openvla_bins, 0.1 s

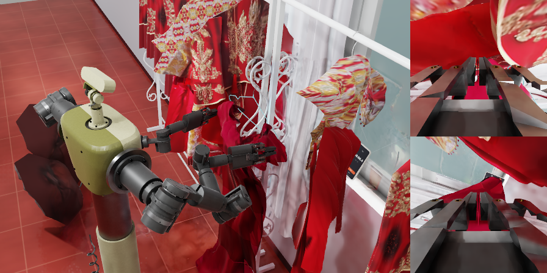R 291 61 1934, 93 -16 34, 7 97 25, 6. L 45 -122 2269, 72 -31 63, 20 -77 -61, 6. Base. Camera 2298, 0 -83 -56

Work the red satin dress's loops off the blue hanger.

129 128 130 128 128 128 0 129 127 129 128 128 128 0 128 128 128
